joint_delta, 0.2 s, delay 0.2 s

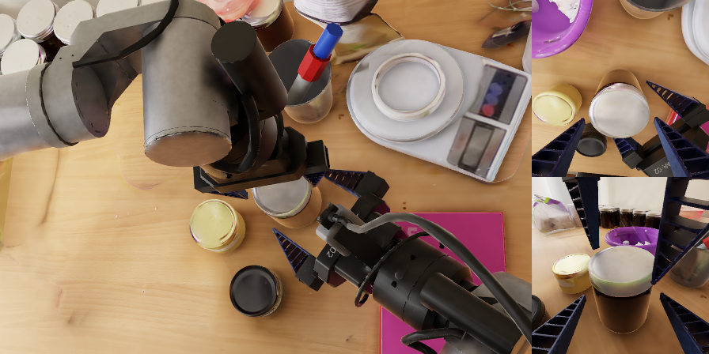R joints -23 -48 70 -86 -34 -28 -90, 322 -31 47, 52 83 -19, 85 -53 1, 96. L joints -77 25 -71 -85 73 85 1, 329 -15 101, 0 0 -100, 19 -98 0, 87. Camera 163 -205 740, 26 30 -92, 9 -95 -28

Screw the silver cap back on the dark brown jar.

R543415494426499474494501 L459527538457543551480501
